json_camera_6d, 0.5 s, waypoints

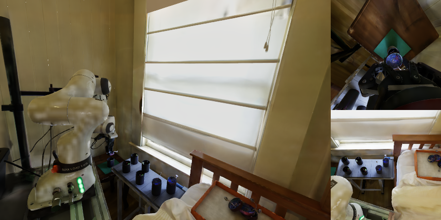R -502 385 1216, -7 97 21, -4 -22 98, 60. Camera 556, 7 -97 -22
{"arm": {"position": [-0.502, 0.385, 1.216], "rotation": [-0.997, -0.065, -0.050, -0.035, -0.215, 0.976], "gripper": 0.060}}

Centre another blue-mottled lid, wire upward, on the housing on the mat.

{"arm": {"position": [-0.509, 0.423, 1.235], "rotation": [-0.998, -0.066, -0.024, -0.009, -0.220, 0.976], "gripper": 0.020}}
